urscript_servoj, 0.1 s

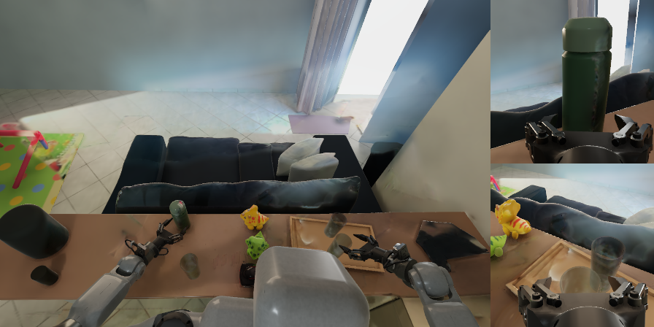R joints 22 -30 -54 123 69 -31 -39, 381 -360 179, 61 46 -64, 60 -80 0, 89. L joints 138 -17 -73 -109 -66 -16 11, 449 385 69, 89 -38 -26, -39 -92 1, 89. Camera -48 57 1104, 66 3 -75, 8 -100 3
servoj([0.3789, -0.5308, -0.9398, 2.1387, 1.2036, -0.5426, -0.6838]) # right
rq_move(1) # right
servoj([2.4033, -0.2993, -1.2721, -1.9047, -1.1509, -0.2817, 0.1931]) # left
rq_move(0) # left

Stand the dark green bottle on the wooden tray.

rq_move(0) # right
servoj([2.3901, -0.2452, -1.2420, -1.8897, -1.1694, -0.3008, 0.1573]) # left
